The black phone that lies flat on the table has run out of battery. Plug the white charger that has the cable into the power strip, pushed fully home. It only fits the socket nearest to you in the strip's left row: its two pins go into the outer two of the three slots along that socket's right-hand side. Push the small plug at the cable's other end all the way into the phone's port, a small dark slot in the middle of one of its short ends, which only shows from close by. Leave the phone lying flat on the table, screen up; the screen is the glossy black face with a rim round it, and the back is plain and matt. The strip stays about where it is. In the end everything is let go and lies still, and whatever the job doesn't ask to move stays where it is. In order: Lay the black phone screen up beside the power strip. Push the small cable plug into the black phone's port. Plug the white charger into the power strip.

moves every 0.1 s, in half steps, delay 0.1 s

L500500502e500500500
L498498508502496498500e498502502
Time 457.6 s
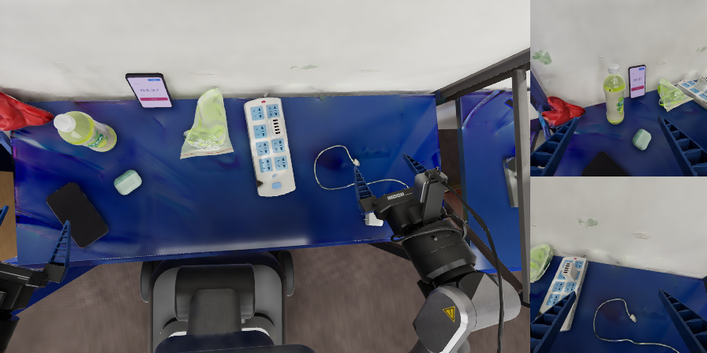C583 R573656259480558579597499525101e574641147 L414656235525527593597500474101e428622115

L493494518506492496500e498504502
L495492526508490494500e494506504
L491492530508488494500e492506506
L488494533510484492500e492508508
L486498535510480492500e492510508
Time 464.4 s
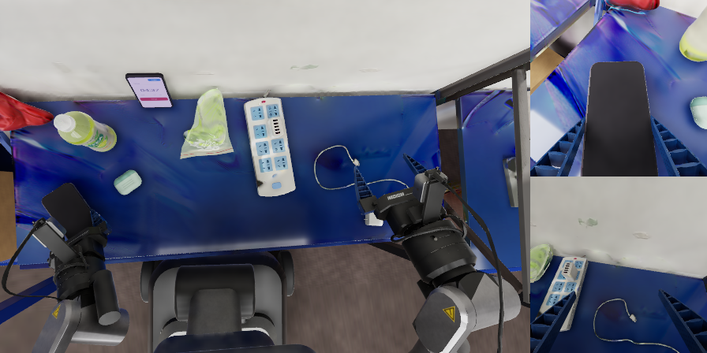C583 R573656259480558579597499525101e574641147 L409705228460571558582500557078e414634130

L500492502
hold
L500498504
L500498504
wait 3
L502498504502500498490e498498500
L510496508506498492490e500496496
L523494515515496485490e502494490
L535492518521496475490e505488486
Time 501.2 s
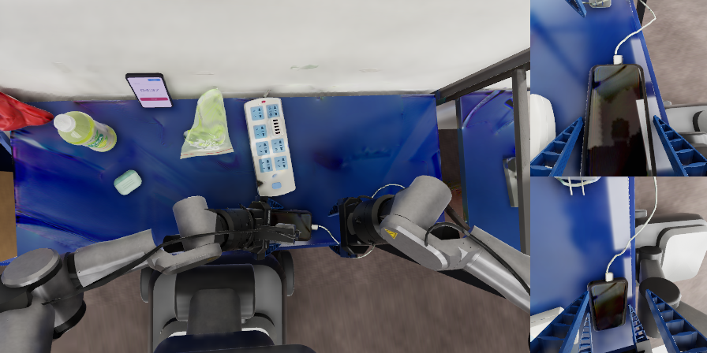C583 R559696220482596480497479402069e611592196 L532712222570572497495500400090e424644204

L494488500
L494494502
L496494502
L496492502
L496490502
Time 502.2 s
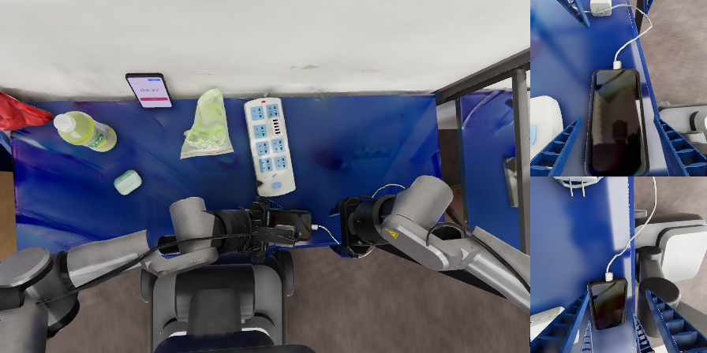C583 R559695220482596480497479402069e611592196 L531707222570572496495500400090e422643205

L496496502
L496496502
L496494502
L496494502
L496494504
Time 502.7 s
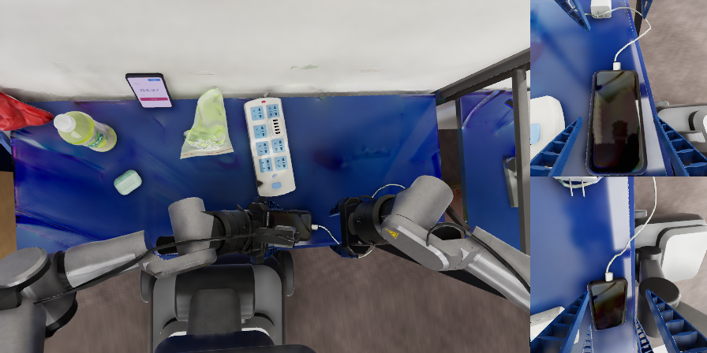C583 R559695220482596480497479402069e611592196 L530706221570572497495500400090e421642205

L496494504
L496492504
L498494502
hold
hold
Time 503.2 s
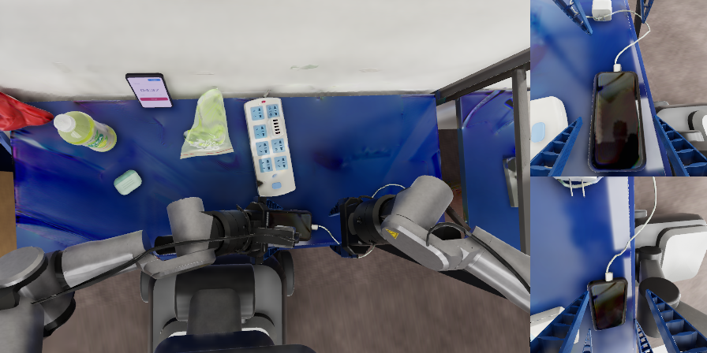C583 R559695220482596480497479402069e611592196 L530704222570572497495500400090e420642205

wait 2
L500498498e498502496
L504492490496498494500e497506486
L513482481491496486500e491512472
L515470477487494477500e488518455
L515458479485490471500e483522439
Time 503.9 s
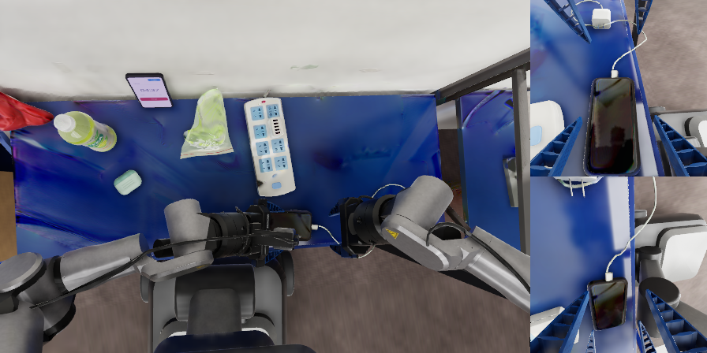C583 R559695220482596480497479402069e611592196 L532700219576565495497496400090e419644199

L513452485485484469500e482522425
L506446494486478465500e482520413
L494440508488472463500e481516401
L473444523490466465500e481510393
L454450538492460468500e484502385
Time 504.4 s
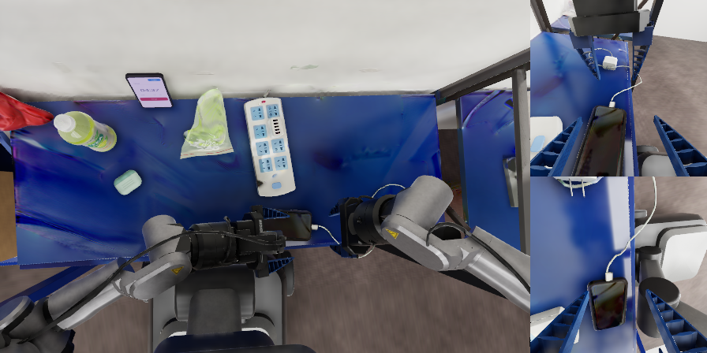C583 R559695220482596480497479402069e611592196 L532685219592538507513485402090e415648178

L430462549493452472500e486492379
L405474555497446480500e488480375
L383490554499444488500e492470377
L366502548498444494500e498460382
L348514535498444502500e502450386
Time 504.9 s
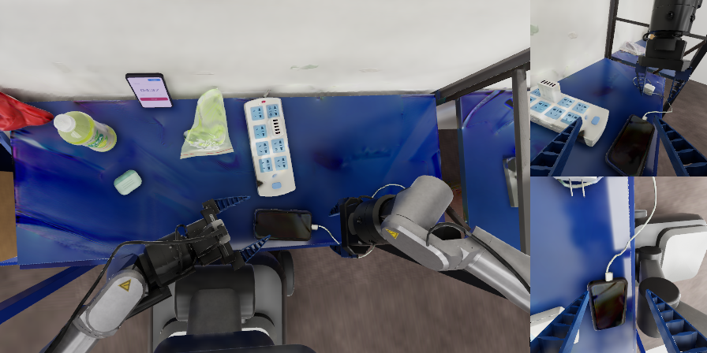C583 R559695220482596480497479402069e611592196 L507678234585522549553479418090e412643149

L339522520498446510500e505442392
L336526504497450516500e507436402
L338528488495454520500e508434414
L347526477493460524500e510434424
L363522469493466524500e511436436
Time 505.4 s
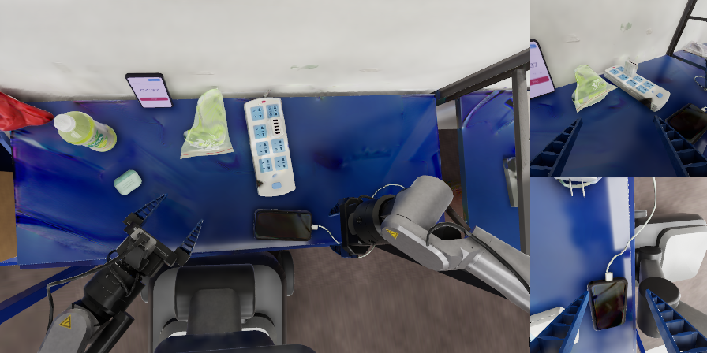C583 R559695220482596480497479402069e611592196 L467683235553533578584489448090e413629126

L383516466493472522500e510444450
L405514467493478518500e510452460
L431508473495486514500e507464474
L459506482496492508500e505478484
L482504491e502490494
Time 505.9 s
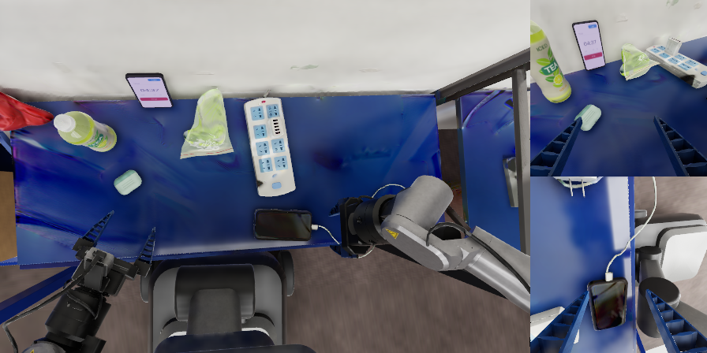C583 R559695220482596480497479402069e611591196 L445686228534542584593499463090e415618116

L494502498
hold
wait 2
R500500500492544492500
R500500500485590483500
R500500498481602479500
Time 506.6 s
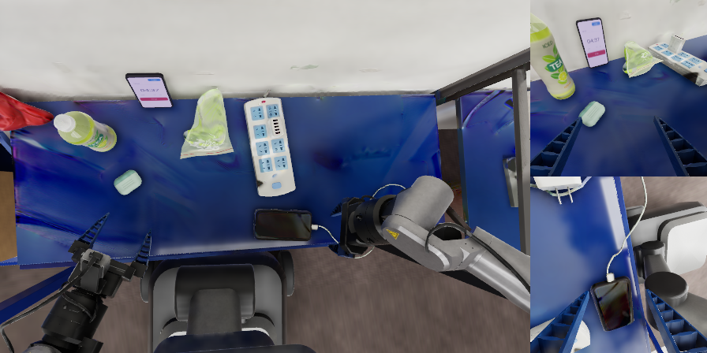C583 R559695221482596481464475410069e612591196 L445686228534542584593499463090e415617116

R500502496481600479500
R498502498481600479500
R498502498481602479500
R500500500483600479500
R500500498481600481500
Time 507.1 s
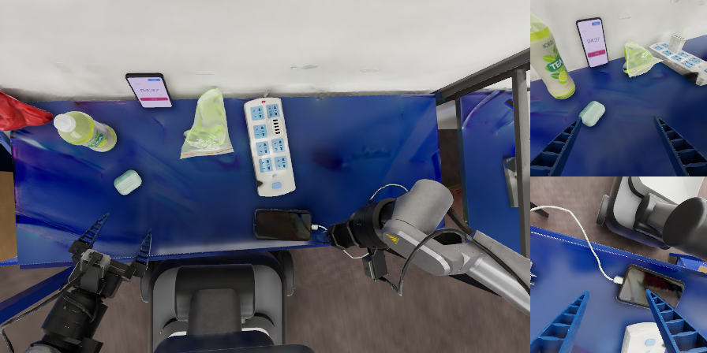C583 R559695221482596480402481495069e612591195 L445686228534543584593500463090e415617116

R500502498481602481500
R500502500481602479500
R500502500481600479500
R498500500483598479500
R498500500483600479500
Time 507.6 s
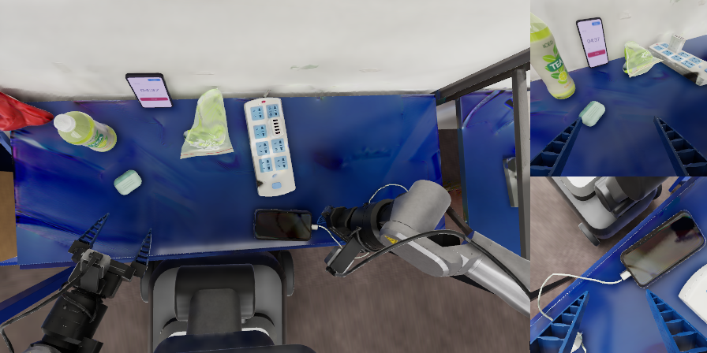C583 R560695221483597481441506580069e612592195 L445686228534543584593500463090e415617116

R496502498481600481500
R500502498481600481500
R500502500481602479500
R500502500481602479500
R500502502481600479500
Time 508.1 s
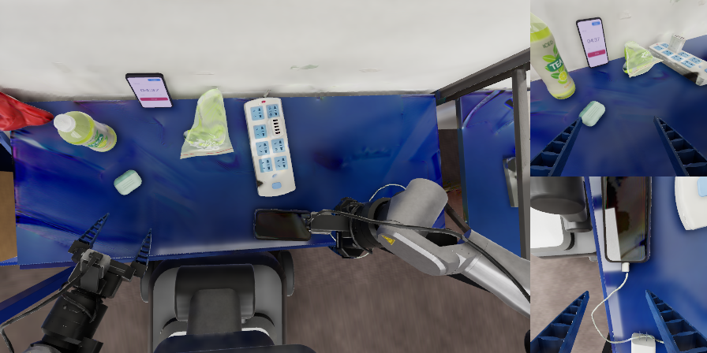C583 R559695220482596480525524594069e611594195 L445686228534543584593500463090e415617116

R502502500481600479500
R500502500483602479500
R502502500491558488500
R500502500498512498500
hold
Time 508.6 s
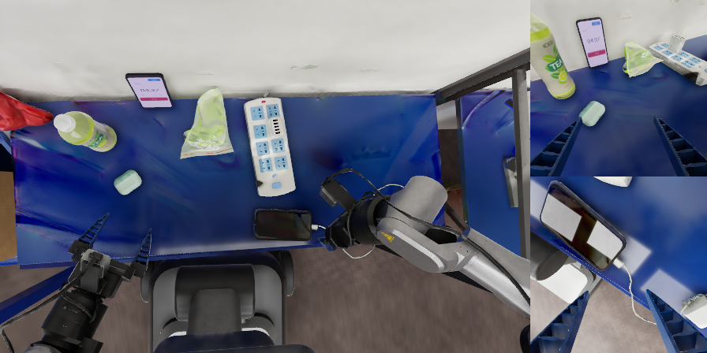C583 R559695220482597481578526557069e611595195 L445686228534543584593500463090e415617116

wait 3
R502504498496506500500e500502500
R508506492490522500500e500502496
R517512485482546499500e502500490
R525516481474566499500e505500486
R535518484468584496500e505500482
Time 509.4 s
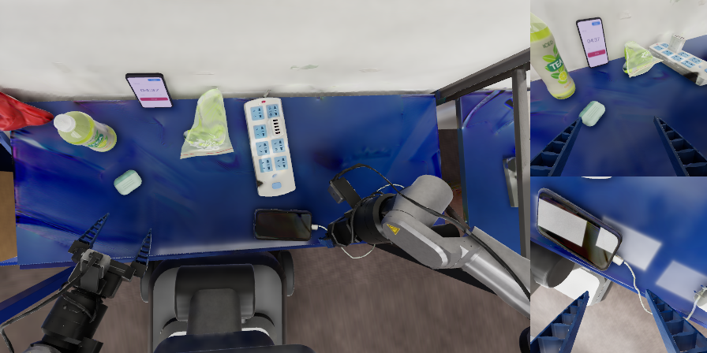C583 R561697217475594475591531527069e612595193 L445686228534543584593500463090e415617116

R541518490464598494500e507498480
R550518498462606492500e507498478
R560518509464612490500e507496476
R567516519466614490500e507496476
R577514526468610490500e505496478
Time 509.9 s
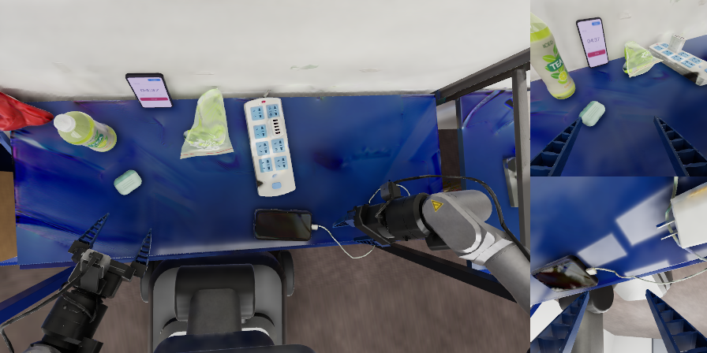C583 R572701218456587480570519431069e613595188 L445686228534543584593500463090e415617116

R587514532472604491500e505496482
R589512530478592493500e505496484
R581508524484576493500e503496486
R567504517488556493500e503496488
R542502510494534496500e502498494
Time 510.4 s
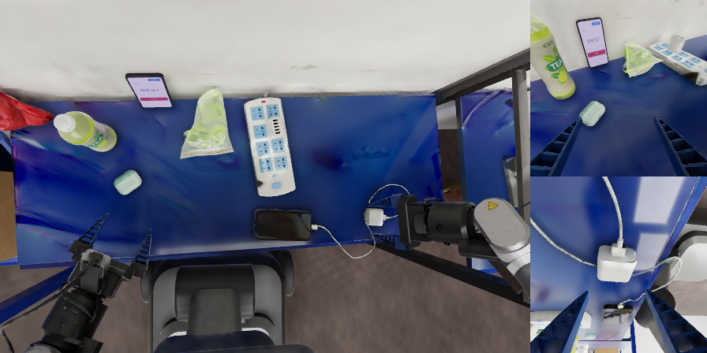C583 R592703226452588500502501400069e614594184 L445686228534543584593500463090e415617116

R518500505498514498500e500500498
R504500498
hold
hold
hold
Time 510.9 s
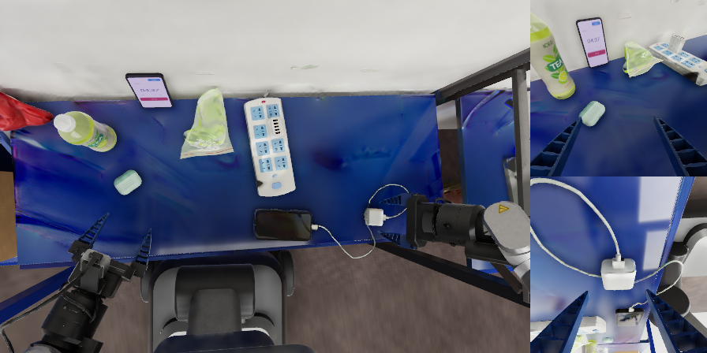C583 R594703227453588503495500400069e614594184 L445686228534543584593500463090e415617116

hold
R498508498498500500493
R494516498498500498493
R494512500500500498495
R496510500
R498512498
R498514498e497502514
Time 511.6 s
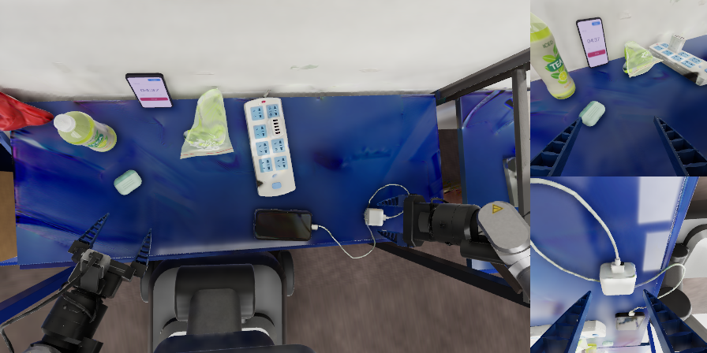C583 R593706227454589502495500400063e614595184 L445686228534543584593500463090e415617116

R498512498e497498516
R502506500
R502506504
R500510502
R498512500
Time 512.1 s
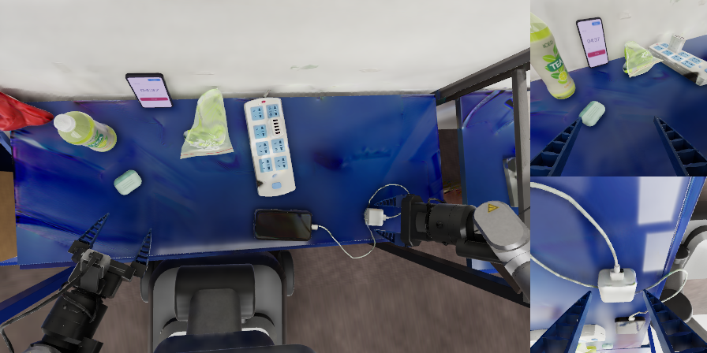C583 R593708227454589502495500400063e614595186 L445686228534543584593500463090e415617116

R500506500
Re500496508
hold
hold
hold
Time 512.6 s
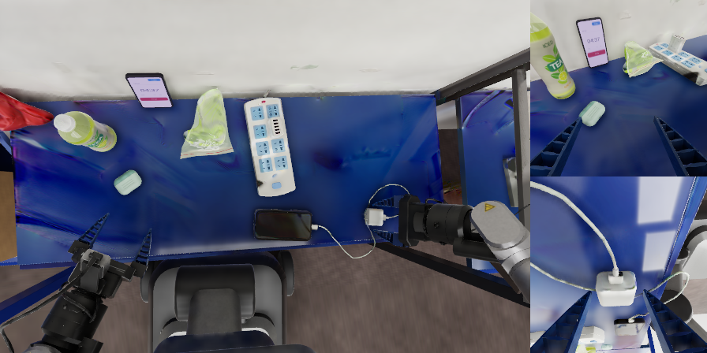C583 R593709227454589502495500400063e613596187 L445686228534543584593500463090e415617116

hold
hold
R502514498
R502524500
R498518500498502500495
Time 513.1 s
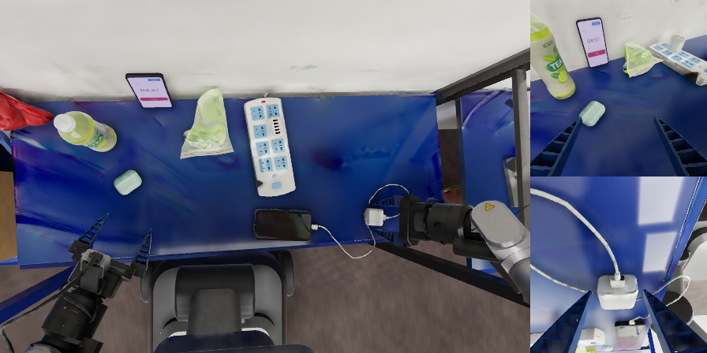C583 R593711227455589503495500400063e613597187 L445686228534543584593500463090e415617116

R498506500498500500495
R500500500500500500495
R498500498500500502495
R498502498500500502495
R498500500500500500495
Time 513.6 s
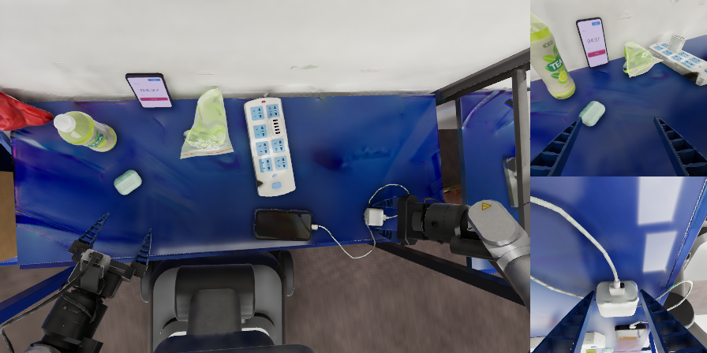C583 R594712227454589502495500400053e613599188 L445686228534543584593500463090e415617116

R498500500500500500495
R500500500500500500495
R500500500500500500495
R500500500500500500495
R500500500500500500495
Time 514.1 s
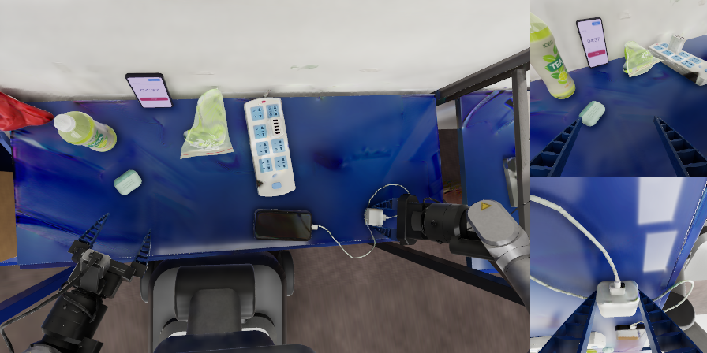C583 R593712227454589502494500400045e613599188 L445686228534543584593500463090e415617116

R500500500500500500495
R500500500500500500495
R500500500500500500495
R500500500500500500495
R492500500500500504508
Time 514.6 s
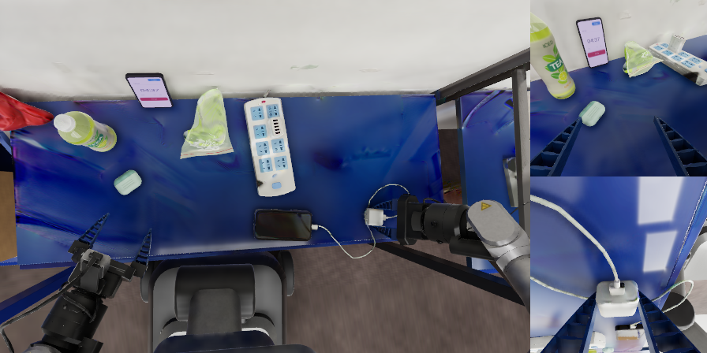C583 R593712227454589502494500400044e612600188 L445686228534543584593500463090e415617116

R484500501502500508500
R472500503501500516500
R466500502501500518500
R478502503499502512500
R478502501500502510500e494510510
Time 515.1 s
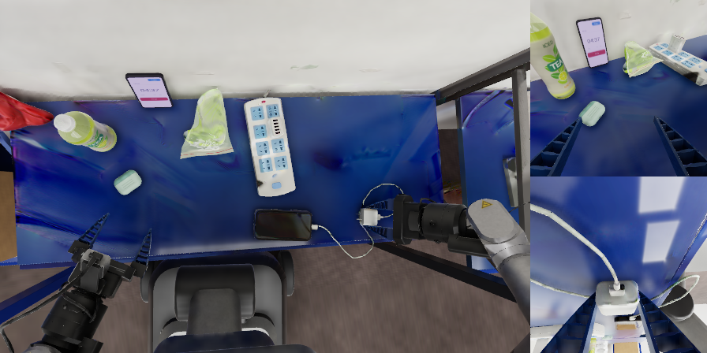C583 R589712227446584503495500400044e611603188 L445686228534543584593500463090e415617116

R474502501501500512500e493510512
R478502499500500510500
R484502501500500508500
R482502501500500508500
R482502501500500506500
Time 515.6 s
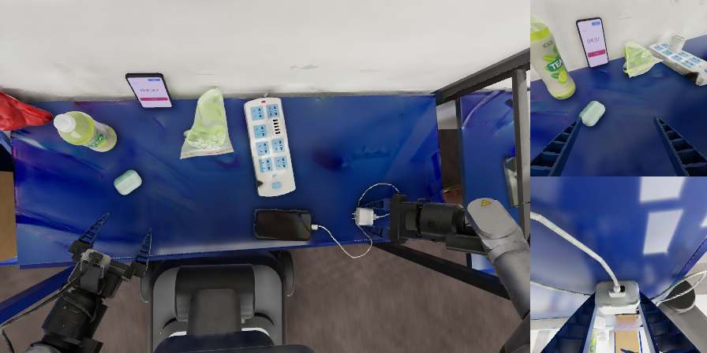C583 R585712227439579503494500400044e610606190 L445686228534543584593500463090e415617116

R484502501500500506500
R480500501502500508500
R480500501502500508500
R490500498
hold
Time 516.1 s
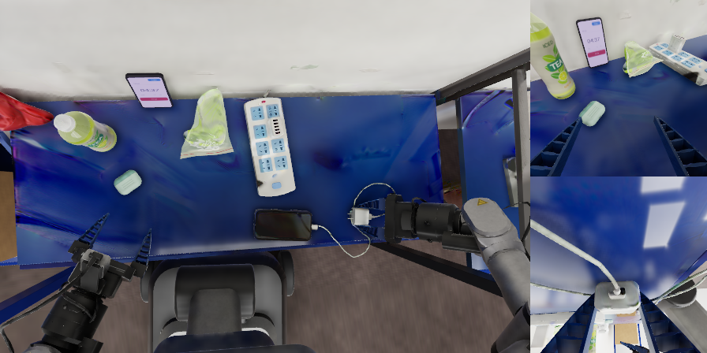C583 R582712227436577504495500400044e609608190 L445686228534543584593500463090e415617116

hold
hold
R498492500500500500490
R498484500
R502474502
R502468502
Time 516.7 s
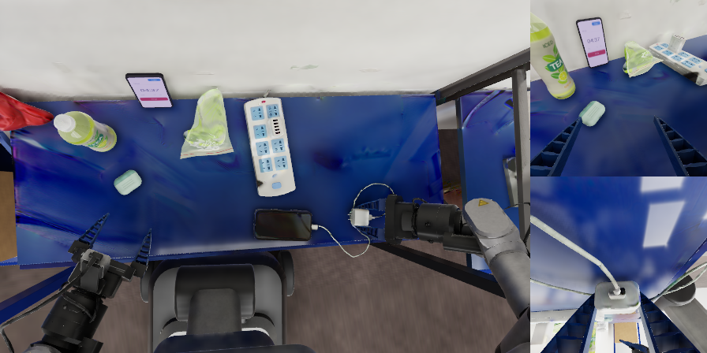C583 R581709227436576503495500400044e610605189 L445686228534543584593500463090e415617116

R502472502
R500476502
R500462502
R500446502
R502462502526470497490
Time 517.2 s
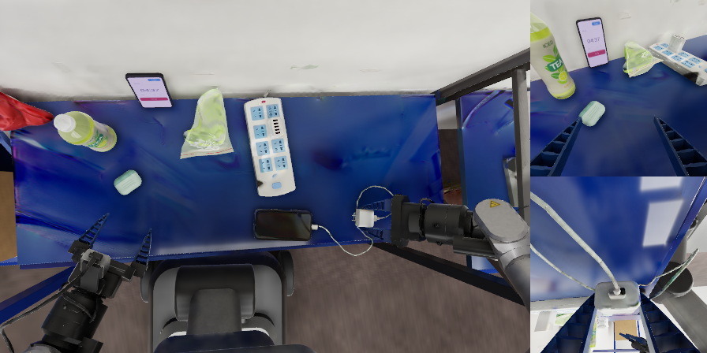C583 R581699227436577503499504400044e613598187 L445686228534543584593500463090e415617116

R502488502552438497490
R500500500558430497490
R500500500558430497490
R500498500560428497490
R498498500560428499490
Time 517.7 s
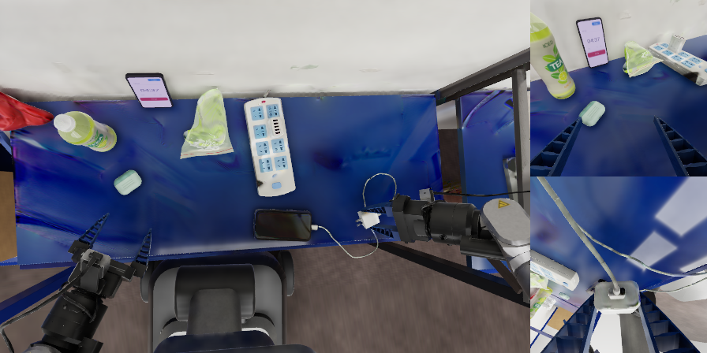C583 R582699227436577503554548430044e614596185 L445686228534543584593500463090e415617116

R498500500558430499490
R498500500558430497490
R498498500560430497490
R498498500560430497490
R500500500560430497490
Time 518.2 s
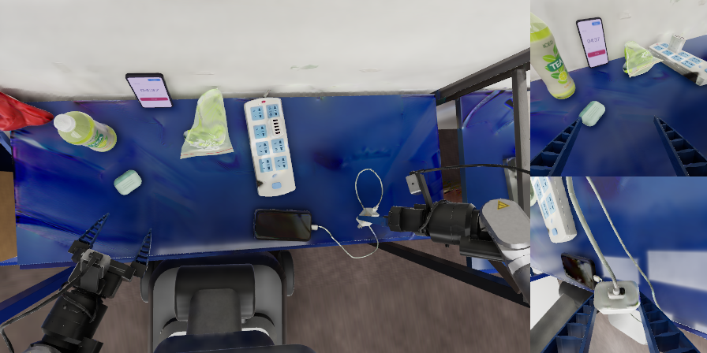C583 R582699227436577503576564512044e614597183 L445686228534543584593500463090e415617116

R500500502560430497490
R498500500532460500490
R498500500506492500490
hold
hold
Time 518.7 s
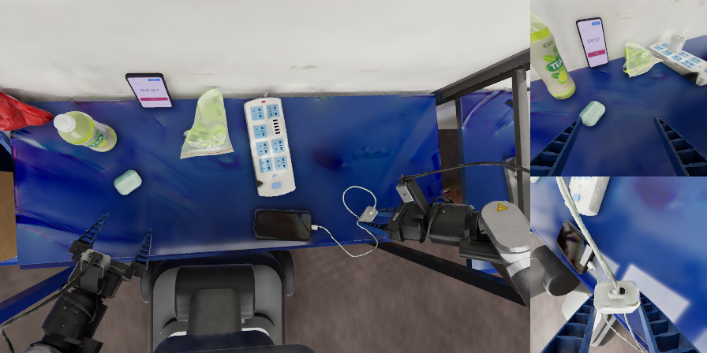C583 R582699227435576503567555550044e614598182 L445686228534543584593500463090e415617116

hold
hold
R483500513506494504490e496512506
R440502545521480515490e485542519
R388498579541466528490e470574537
R355490595550460536490e455586552
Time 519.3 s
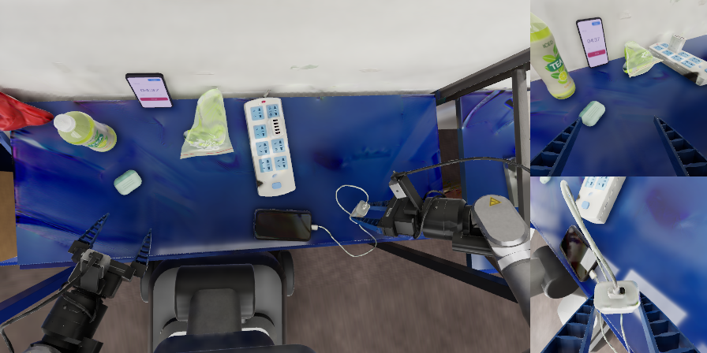C583 R570699235428569505554552566044e611604185 L445686228534543584593500463090e415617116

R358482587546462532490e449576556
R399482559531474522490e462550542
R457488528514490511490e481520521
R494498510
hold
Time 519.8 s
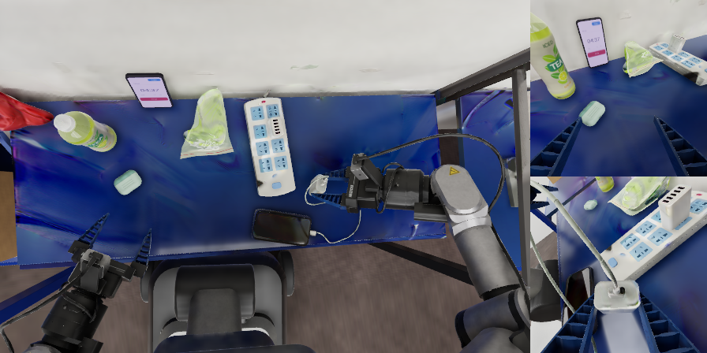C583 R550697247416555505532541585044e604616193 L445686228534543584593500463090e415617116

hold
hold
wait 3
R488500505506494500490e496504510
R457504524518480503490e476516535
R418506544534466506490e451528566
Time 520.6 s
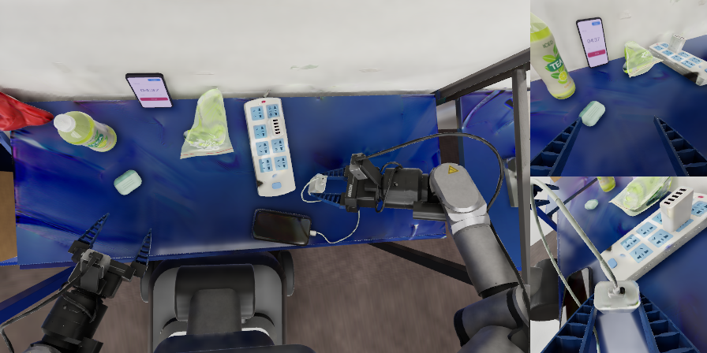C583 R547697249416554502526536590044e600618198 L445686228534543584593500463090e415617116

R389502557544454508490e430526587
R383496556546448506490e419518594
R397490551540454502490e424506584
R434490533526470501490e449498554
R473494515512488501490e479496523
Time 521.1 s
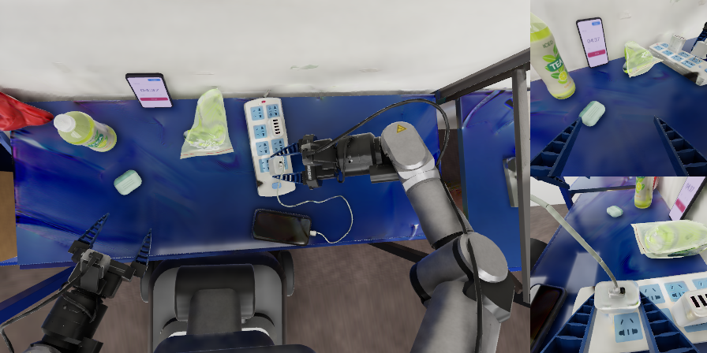C583 R522696261415551488487502599044e587622214 L445686228534543584593500463090e415617116

R496500504
hold
hold
hold
R502504502
R504510502498498498490
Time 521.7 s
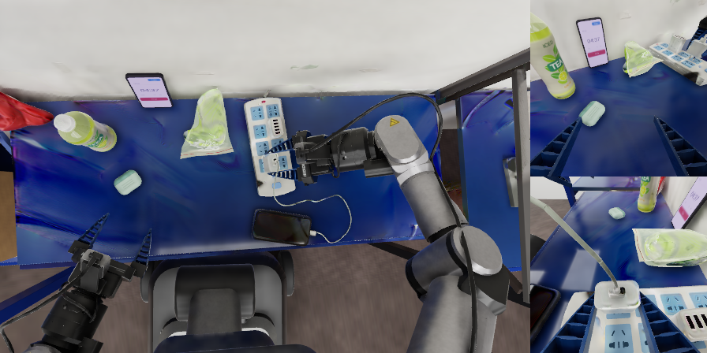C583 R521697261415552488487501599044e583622216 L445686228534543584593500463090e415617116

R502518502
R500520504
R502524502
R502524502
R502524500500500496490
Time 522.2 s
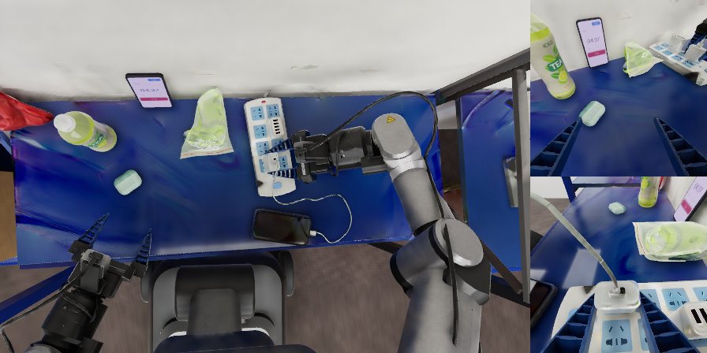C583 R522702262416552487486502599044e577624219 L445686228534543584593500463090e415617116

R502522498
R502516498
R504516498
R506518496
R508520494500502496490e502500498
